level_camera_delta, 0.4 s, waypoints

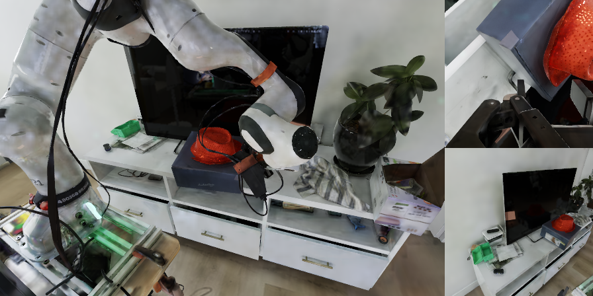R 69 478 618, -27 66 70, -51 -72 48, 52. Camera 906, -3 56 83, 100 5 0

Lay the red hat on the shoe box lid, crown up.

R506500500499500502501
